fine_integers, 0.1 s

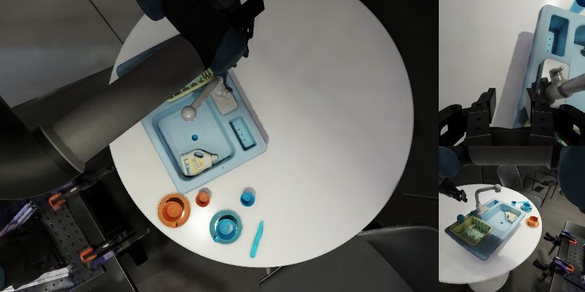R 768 114 187, -4 -53 -85, -98 -16 15, 33. Camera 583 -101 995, 3 6 -100, 84 -54 -1
76844,11375,18742,20549,-16709,4358,3274

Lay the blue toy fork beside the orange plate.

72551,15461,18534,17661,-18967,5763,3284
